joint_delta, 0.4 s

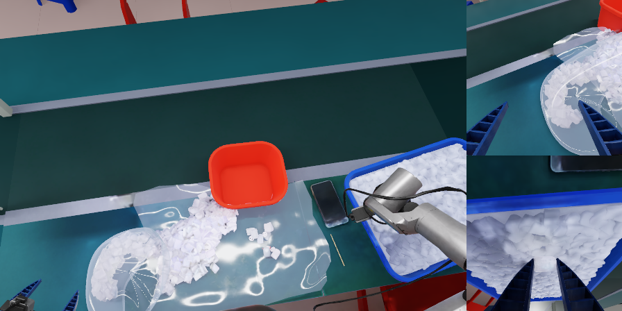R joints -67 -95 86 -97 110 -63 25, 335 -563 138, 7 -39 -92, 99 11 3, 30. L joints 31 25 56 -124 -88 -77 -35, 251 418 207, 76 -31 -57, -40 -92 -4, 102. Camera 142 -36 1115, 42 -7 -90, -16 -99 0

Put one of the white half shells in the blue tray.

R499496505506500502498470
